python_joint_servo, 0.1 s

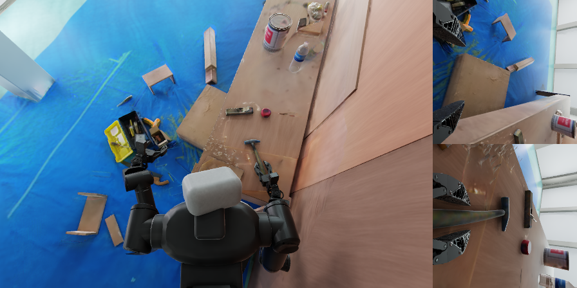R joints 25 -1 -17 -91 0 -7 28, 383 -306 23, 90 17 -40, 18 -98 0, 44. L joints 6 7 19 -117 -13 47 -44, 490 325 142, 79 -25 -56, -28 -96 2, 92. Camera 15 -19 1294, 37 0 -93, -2 -100 0
right.servo_j([0.435, -0.020, -0.297, -1.596, 0.005, -0.114, 0.482])
right.gripper.move(0.044)
left.servo_j([0.109, 0.116, 0.340, -2.044, -0.225, 0.828, -0.764])
left.gripper.move(0.092)

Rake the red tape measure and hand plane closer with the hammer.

right.servo_j([0.398, -0.029, -0.291, -1.502, 0.009, -0.164, 0.485])
